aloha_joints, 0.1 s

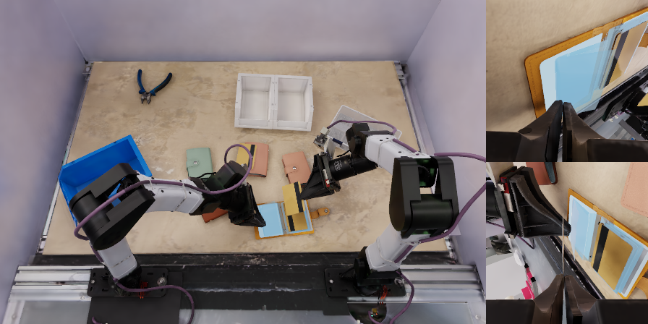R joints 2 97 54 -53 -59 -10, 213 -154 94, -9 85 -52, 9 -51 -86, 0. L joints -51 99 42 3 20 -66, 161 -40 22, 8 -65 -75, 11 -75 66, 0. Camera -162 10 959, 48 0 -88, 0 -100 0
[-0.893, 1.725, 0.742, 0.058, 0.342, -1.147, 0.00, 0.028, 1.689, 0.936, -0.926, -1.029, -0.178, 0.00]

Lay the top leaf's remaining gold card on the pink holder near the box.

[-0.893, 1.725, 0.742, 0.057, 0.342, -1.147, 0.00, -0.029, 1.870, 1.140, -1.124, -1.002, -0.331, 0.00]
